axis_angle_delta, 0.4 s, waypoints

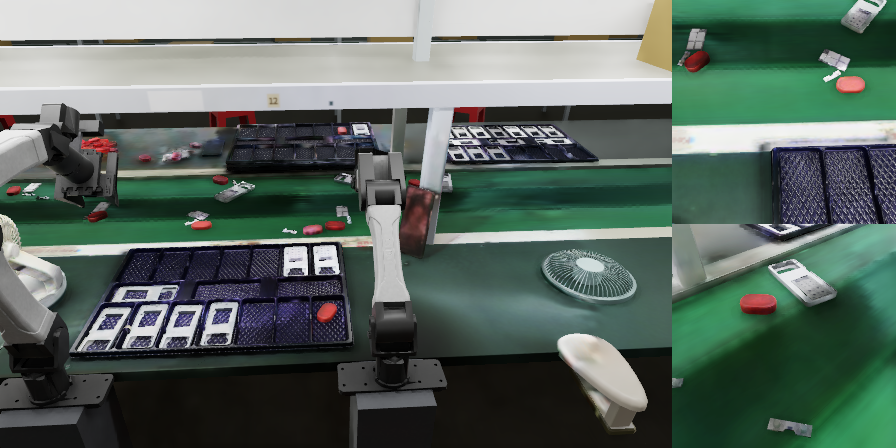R 641 -408 51, 69 -60 -40, -66 -75 -4, 62. L 338 302 217, 74 -3 -67, -3 -100 1, 73. Camera -635 -169 677, 88 -5 -48, -6 -100 0

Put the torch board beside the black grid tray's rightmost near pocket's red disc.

right position: 2.7 -2.7 -0.4; rotation: -0.86 0.52 0.04 0.4; gripper: 6.3
left position: 0.0 0.0 0.0
